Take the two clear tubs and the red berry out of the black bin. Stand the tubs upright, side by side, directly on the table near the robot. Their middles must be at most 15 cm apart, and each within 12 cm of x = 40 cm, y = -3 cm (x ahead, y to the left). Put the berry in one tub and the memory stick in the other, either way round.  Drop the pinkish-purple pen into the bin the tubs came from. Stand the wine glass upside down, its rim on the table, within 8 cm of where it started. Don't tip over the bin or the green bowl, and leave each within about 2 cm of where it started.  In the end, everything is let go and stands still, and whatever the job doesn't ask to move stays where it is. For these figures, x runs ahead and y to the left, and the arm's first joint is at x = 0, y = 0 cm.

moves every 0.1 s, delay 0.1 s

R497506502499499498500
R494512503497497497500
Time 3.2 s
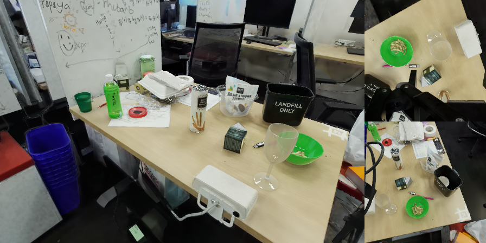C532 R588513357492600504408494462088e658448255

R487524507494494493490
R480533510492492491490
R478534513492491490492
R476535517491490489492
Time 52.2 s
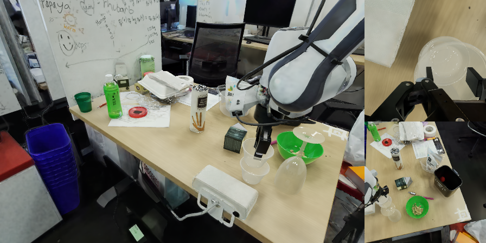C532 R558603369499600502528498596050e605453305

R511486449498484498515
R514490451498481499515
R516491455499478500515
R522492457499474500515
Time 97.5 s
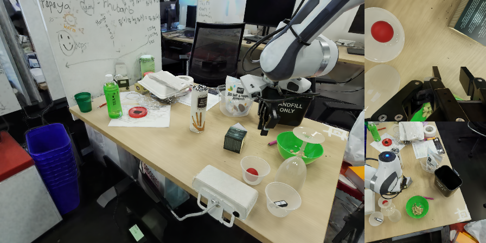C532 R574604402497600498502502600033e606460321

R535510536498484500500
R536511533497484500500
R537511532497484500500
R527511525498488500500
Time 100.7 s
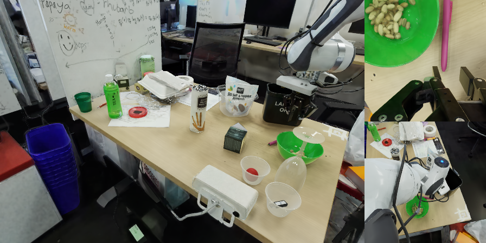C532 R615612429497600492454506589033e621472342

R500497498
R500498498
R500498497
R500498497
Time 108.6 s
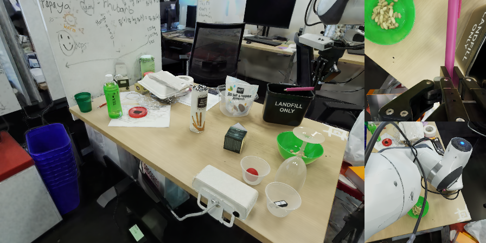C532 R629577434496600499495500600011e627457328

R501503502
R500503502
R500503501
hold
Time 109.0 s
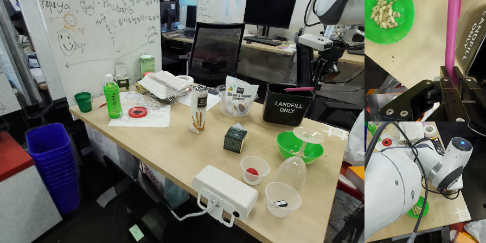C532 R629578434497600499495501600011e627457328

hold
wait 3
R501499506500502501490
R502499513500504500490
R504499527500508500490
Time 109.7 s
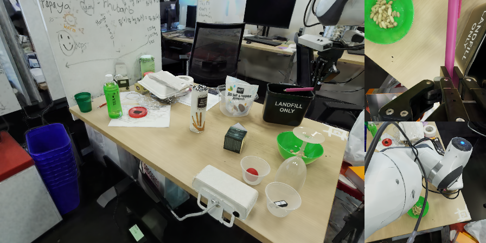C532 R630577436497600500497500600011e626459330

R506501539500512500490
R507502541500512500490
R507505546500514501490
R507507549499515501490
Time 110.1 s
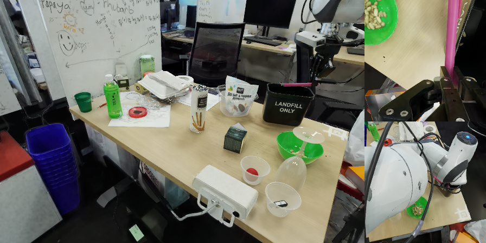C532 R632576445498600501506499600011e626463335

R506507548499514501490
R505515546500513501490
R504522543500512501490
R502532531500509501490
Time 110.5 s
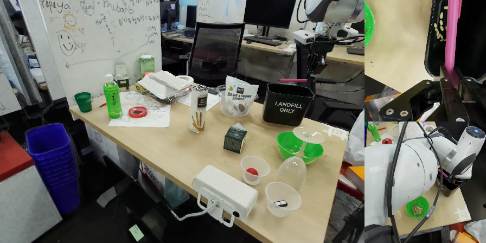C532 R634578456499600501519499598011e625471343

R500536521499506501490
R499535513499503502490
R498529509500502502490
R498523508501502503490
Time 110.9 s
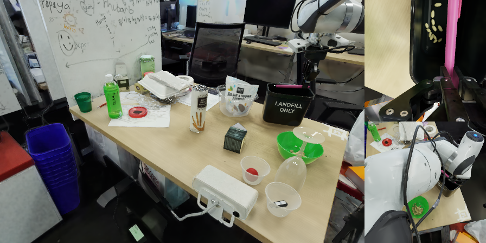C532 R635589460501600498523501597011e624479349

R497517508502502503490
R497514508502502503490
R497513508503501503490
R497511508503501503490
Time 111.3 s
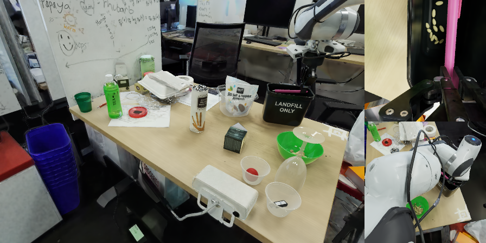C532 R635593460501600498523502597011e624482350

R497512507503501504490
R497512506502501504490
R498511506502501504490
R498508506502501503490
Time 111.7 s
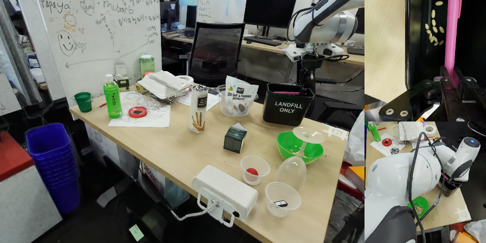C532 R635595460501600498523502597011e624483351

R498506507503501503490
R497504507503501503517
R497503507503501503517
R497503506502501503517
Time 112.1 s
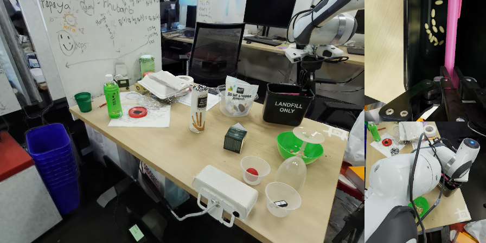C532 R635596460501600498523501597019e624484351

R497503506502501503509
R498503505502501503500
R499502503
R500501502
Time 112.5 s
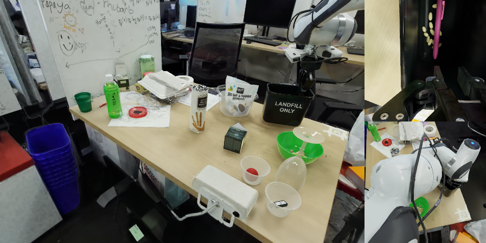C532 R634597462499600500525500597028e624484351

hold
hold
hold
hold
hold
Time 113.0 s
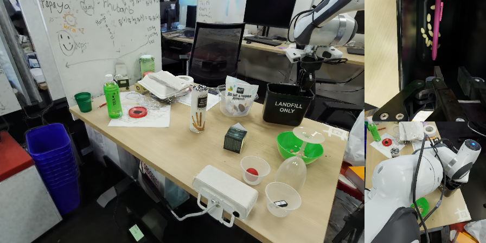C532 R634597462498600501525500597028e625484352

hold
hold
hold
R500493499
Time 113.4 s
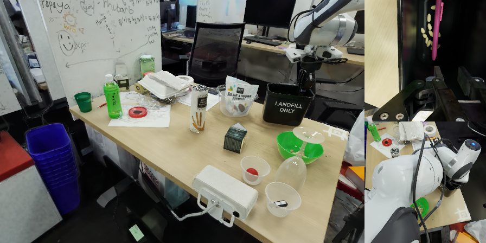C532 R634597462498600501524500597028e625484351

R499485499
R499465498500500500508
R499447495499500500508
R497430491498500500540
R496419488498500499540
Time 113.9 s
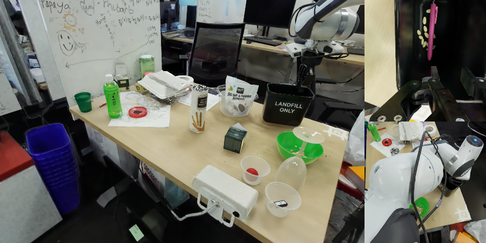C532 R633587464496600503524498597038e625480350

R496429486497500498540
R497443485497501497540
R500467485497502497531
R502485487497502496522
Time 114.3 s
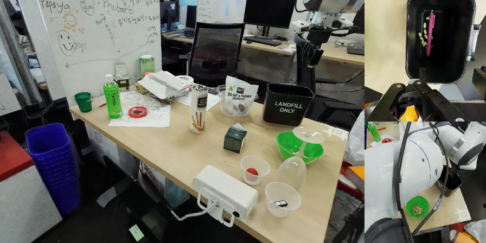C532 R631568464495600504522498598074e626474345

R504496488496503496513
R505500488496503496500
R505500489497503496500
R505499490497503496500
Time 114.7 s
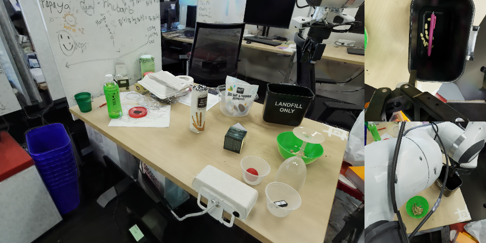C532 R631567463496600502522499597087e626473344

R504499491497503497500
R502499493498502498500
R501499495
R501499497
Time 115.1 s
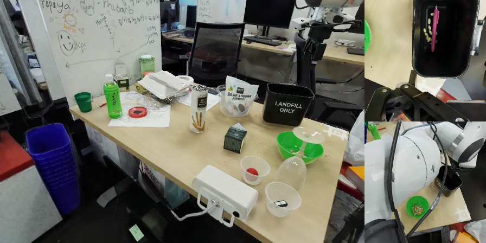C532 R632567461498600500524500597087e625473344

R500499498
R500499498
R500498499
R499498499
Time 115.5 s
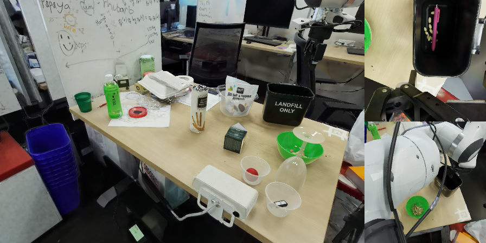C532 R632567461499600500525500597087e625472344

hold
hold
hold
hold
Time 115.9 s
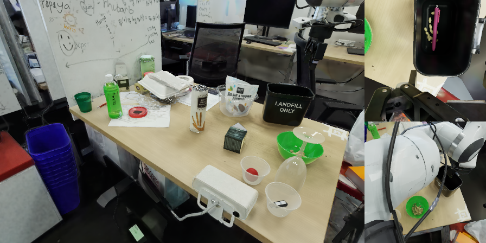C532 R632566461498600500525500597087e625472344

hold
hold
hold
hold
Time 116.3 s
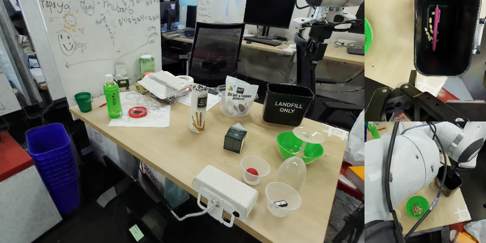C532 R632567461498600500525500597087e625472344

hold
hold
hold
hold
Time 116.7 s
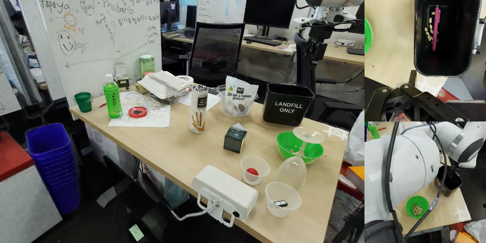C532 R632567461498600500524500597087e625472344

hold
hold
hold
hold
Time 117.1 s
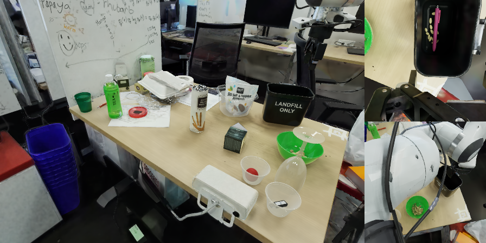C532 R632567461498600500524500597087e625472344

done
